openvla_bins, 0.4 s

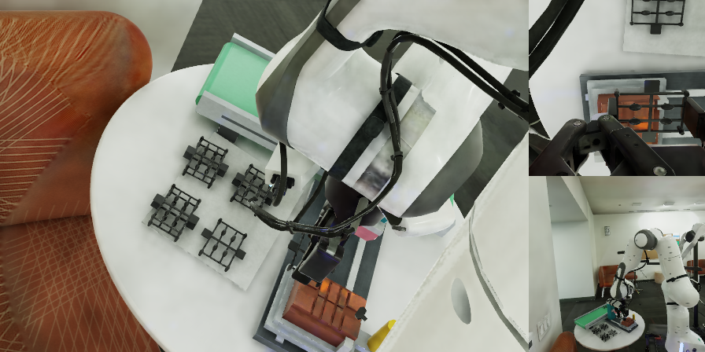R 53 93 827, -37 60 71, 32 -63 71, 62. Camera 702, 40 -60 -69

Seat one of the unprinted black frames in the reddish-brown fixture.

147 148 134 129 126 127 63
